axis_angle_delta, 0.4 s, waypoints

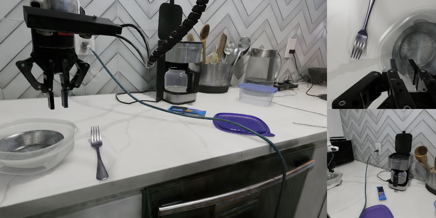R 526 269 116, 1 4 -100, -13 99 3, 22. Camera 44 316 254, 79 -52 -31, -54 -84 5

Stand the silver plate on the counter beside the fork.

position: 1.0 0.1 -8.6; rotation: -0.87 0.28 0.41 2.4; gripper: 2.2
